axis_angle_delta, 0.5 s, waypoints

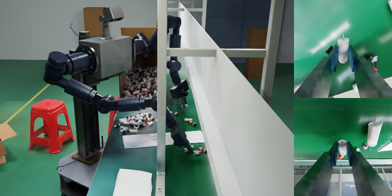R 655 -124 43, 50 30 -81, -51 86 0, 18. L 345 398 56, 30 18 -94, -3 -98 -19, 19. Camera 1254 -1414 842, -53 78 -34, 83 56 0

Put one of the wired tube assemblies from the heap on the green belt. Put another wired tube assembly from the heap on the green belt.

right position: 0.1 0.0 -0.9; rotation: 0.00 -0.68 0.73 0.2; gripper: 0.4
left position: -0.2 0.1 -1.1; rotation: -0.01 0.95 0.30 0.1; gripper: 0.6
